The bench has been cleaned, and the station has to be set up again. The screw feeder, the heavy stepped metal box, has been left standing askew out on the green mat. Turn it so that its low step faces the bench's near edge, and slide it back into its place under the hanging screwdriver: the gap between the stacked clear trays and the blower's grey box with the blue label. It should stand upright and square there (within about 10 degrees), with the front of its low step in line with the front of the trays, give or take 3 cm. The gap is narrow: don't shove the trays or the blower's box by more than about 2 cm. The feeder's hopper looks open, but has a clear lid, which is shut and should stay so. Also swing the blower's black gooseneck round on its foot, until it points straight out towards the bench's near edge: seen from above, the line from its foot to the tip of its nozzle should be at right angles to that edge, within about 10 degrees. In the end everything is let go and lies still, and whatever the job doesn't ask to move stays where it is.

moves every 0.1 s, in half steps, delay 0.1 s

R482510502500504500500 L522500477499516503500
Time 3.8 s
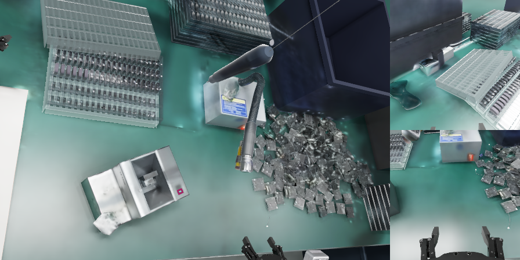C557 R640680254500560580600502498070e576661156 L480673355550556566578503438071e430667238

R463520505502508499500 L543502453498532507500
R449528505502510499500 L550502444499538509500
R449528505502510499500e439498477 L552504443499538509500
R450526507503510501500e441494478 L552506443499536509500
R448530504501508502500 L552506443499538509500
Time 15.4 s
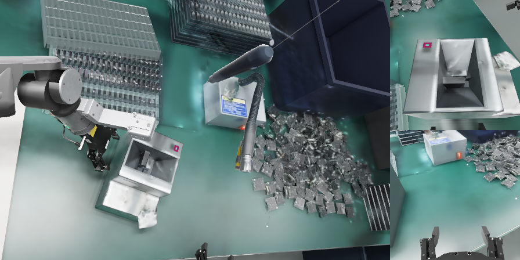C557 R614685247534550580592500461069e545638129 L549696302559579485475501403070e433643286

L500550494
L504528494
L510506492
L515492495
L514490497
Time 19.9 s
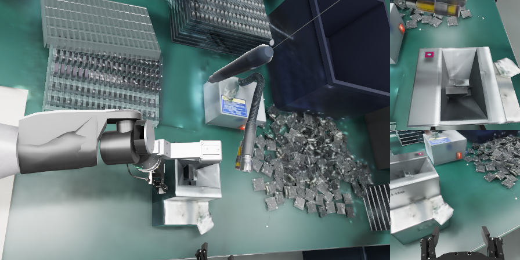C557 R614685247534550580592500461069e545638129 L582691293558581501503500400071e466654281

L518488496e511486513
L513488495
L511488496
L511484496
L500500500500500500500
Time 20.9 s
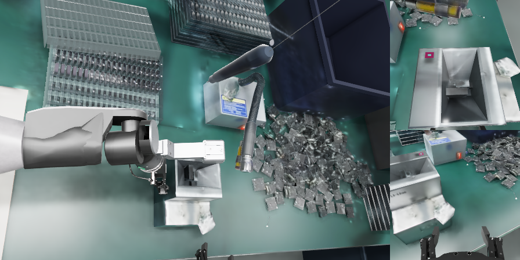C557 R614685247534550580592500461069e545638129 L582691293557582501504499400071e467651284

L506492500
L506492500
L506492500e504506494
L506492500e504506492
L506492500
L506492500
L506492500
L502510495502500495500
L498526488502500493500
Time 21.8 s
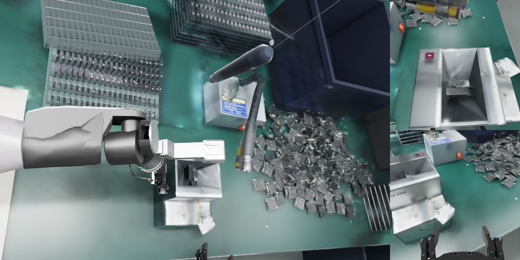C557 R614685247534550580592500461069e545638129 L582691293557582502504499400071e466652283

L492534484502498493500
L490536482
L495522487e487494507
L505504496e500484517
L511494507
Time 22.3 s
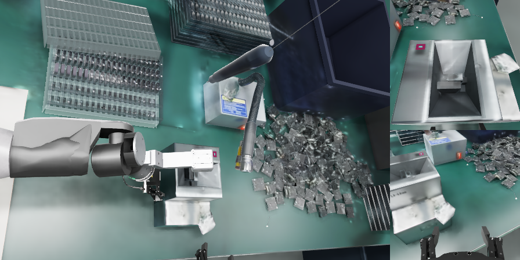C557 R614685247534550580592500461069e545638129 L582696290561579503505500400071e463654282

L511494502
L517488500
L525480499
L530476500e524478519
L532474501e523472524
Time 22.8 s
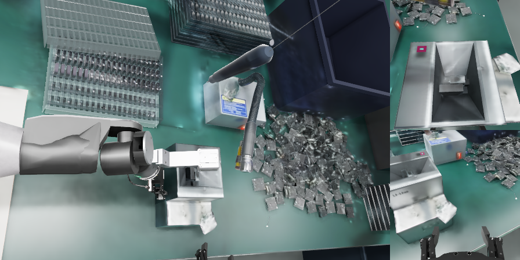C557 R614685247534550580592500461069e545638129 L584696291559581503505500400071e466652283

L524476502
L522478501
L523484500
L525486499501502497500e519476517
L525484499e518472521
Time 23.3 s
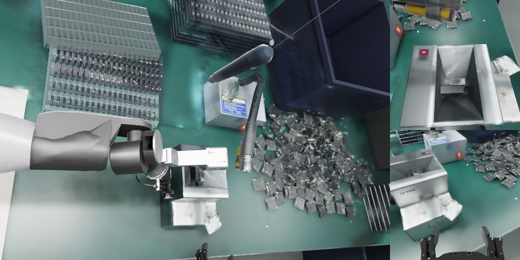C557 R614685247534550580592500461069e545638129 L588694291558581502505499400071e469648286

L523480500
L523480500
L518484498
L514486497e505488509
L512484498e503488509
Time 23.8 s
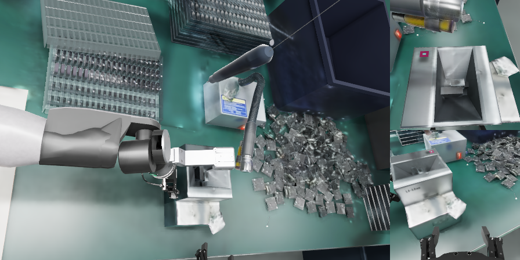C557 R614685247534550580592500461069e545638129 L590692291558581503504500400071e471645289

L510482499
L500500500500500500500
hold
L500498500
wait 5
R504518501502512499500 L466496501
R510538503503526497500 L433492503501498497500
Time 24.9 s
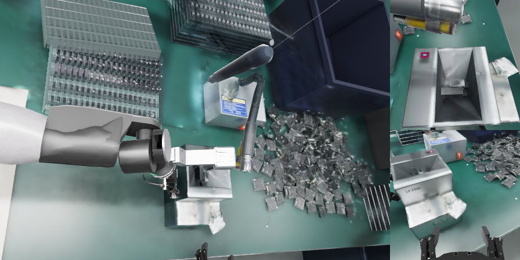C557 R615685247535550579592499460069e545639130 L589691291559581503504500400071e469643290

R506550504504532501500 L403492513501494497500
R503548508504532501500e488522519 L392490513
R505548507504532501500e502522516 L388488521499496498500e381468513
R500550511504528501500 L388486525499496496500e379454511
R501550510504530499500 L386486536502494499500
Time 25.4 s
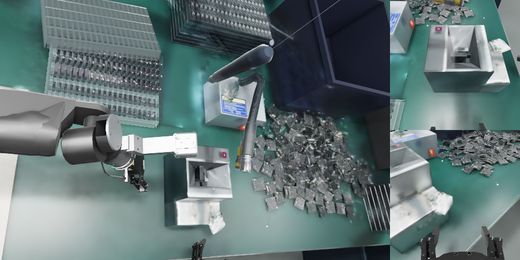C557 R618696247558546567576498435069e539645136 L566687294562579504508499400071e445642291

R501550510504532499500e494538538 L389484533502494499500
R500546511506528500500e510534533 L395482533501496497500
R498542513504522499500 L396484535501496497500
R500536511502522499500 L408486533
R498530511504518501500e516528528 L421490528500496500500
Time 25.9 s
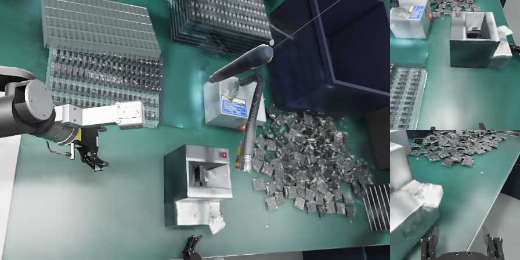C557 R619707249575543551557499418069e537653145 L540682302564576507511500401071e419629287

R497518510503510501500e526516508 L457494517
R498506507 L482502509
L497502497
L497504499
hold
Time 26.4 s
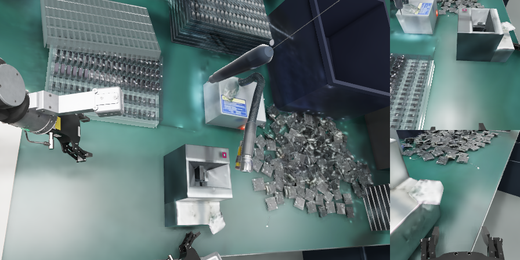C557 R619710250578542546551500414069e539657148 L532681305564576508512500401071e411624283

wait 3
R499502509
R498498518
R498494524e539512501
R497492522e550512497
R497490527
R494490524
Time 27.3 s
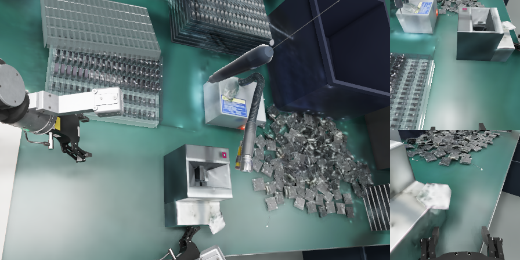C557 R619709253578543546550500414069e545659149 L532681305564576508512500401071e411624283

R489490529e531510508
R486486537e536512511
R484484544504492499500
R482482545504494499500
R486484543504496499500
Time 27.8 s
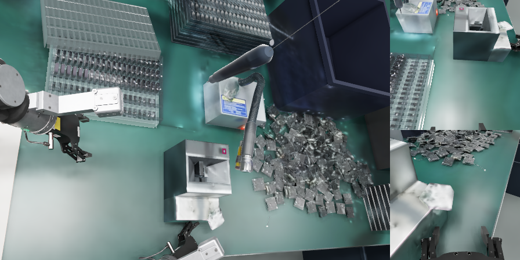C557 R617708257579544544550497413068e550661151 L532681305564576508512500401071e411624283

R486482545506496500500e523516522
R490484544506496500500e528514520
R493486545506496500500
R492488543506496500500
R491488541506496500500
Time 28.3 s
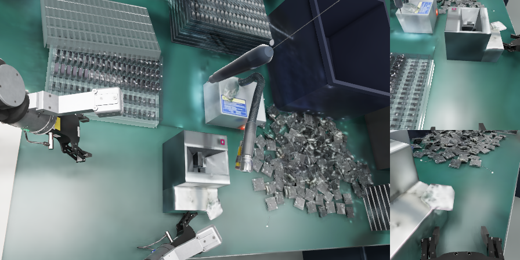C557 R616708263579544544550497413068e553664155 L532681305564576508512500401071e411624283

R491486541e519514525
R490488544e525514527
R493484545
R492482543
R493484541
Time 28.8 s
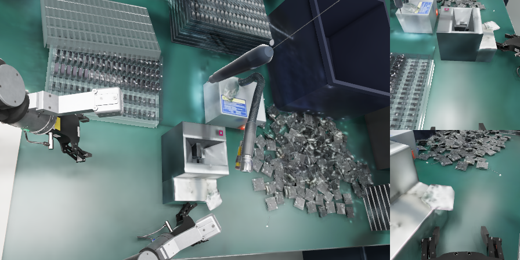C557 R616707269578543545550498414067e556666160 L532681305564576508512500401071e411624283

R493486541
R494484543e517512530
R491482541e519512529
R494482543
R496484542
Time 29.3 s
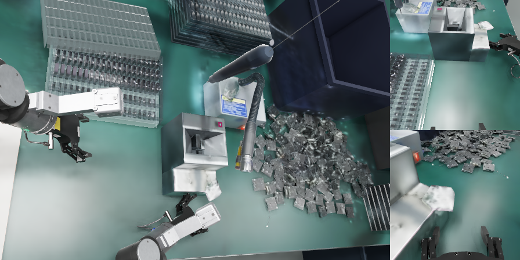C557 R615707275578543545550498414067e558669166 L532681305564576508512500401071e411624283

R494486543
R493486545e508510533
R493486547
R491486541
R493484539
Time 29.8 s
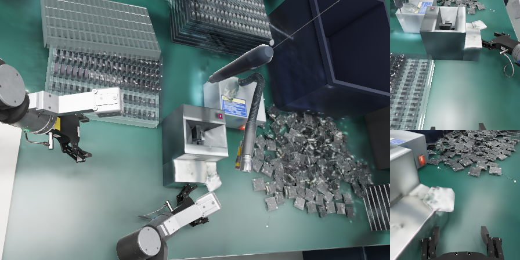C557 R615706281578543545550498414068e559670171 L532681305564576508512500401071e411624283

R492486537
R491482546e506508536
R491484535
R490484544e507506531
R491482535504498501500
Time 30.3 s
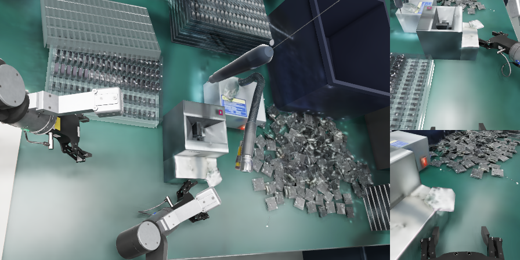C557 R615705283579543544550498414068e560671173 L532681305564576508512500401071e411624283

R492482526
R493484528
R494486525
R495488521
R493484517
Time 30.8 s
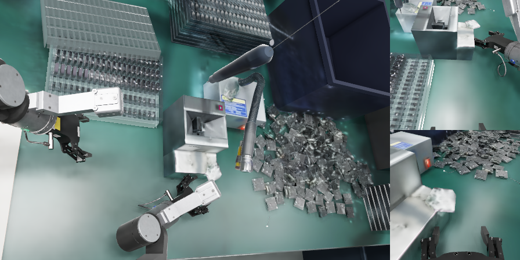C557 R614704286579543544550498413068e560672177 L532681305564576508512500401071e411624283

R495482517
R495482515
R500500500500500500500
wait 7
R508520499504498501500
R518540496509496501500
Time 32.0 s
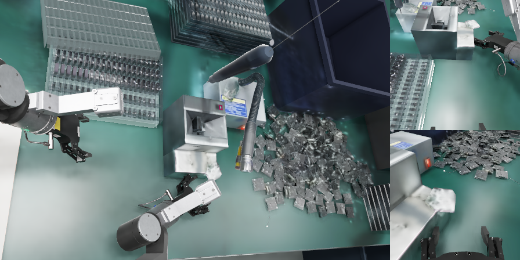C557 R615705286579542545550499413068e561672177 L532681305564576508512500401071e411624283

R516530503
R514530516505496502500e515500507
R509526524e516502515
R505514521
R491490529
